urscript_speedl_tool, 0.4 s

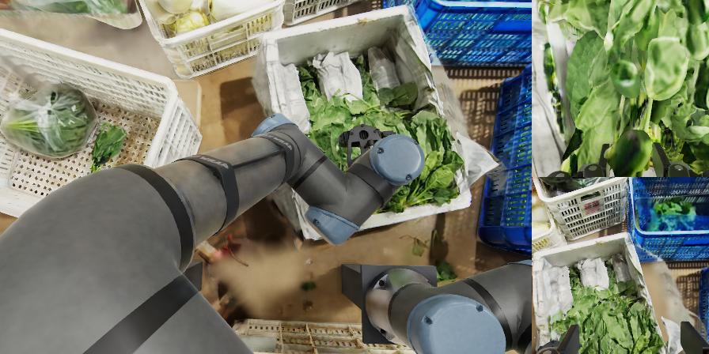R 350 321 217, 2 88 47, 100 -1 -3, 88. L 190 778 102, 0 100 0, 100 0 9, 41. Camera 1092, -1 99 16, 100 1 0

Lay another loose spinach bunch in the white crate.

speedl(in_tool([0.000, 0.000, 0.000, 0.00, 0.00, 0.00]), a=5) # right
rq_move(0) # right
speedl(in_tool([0.013, -0.072, -0.104, 0.00, 0.00, 0.00]), a=5) # left
rq_move(140) # left
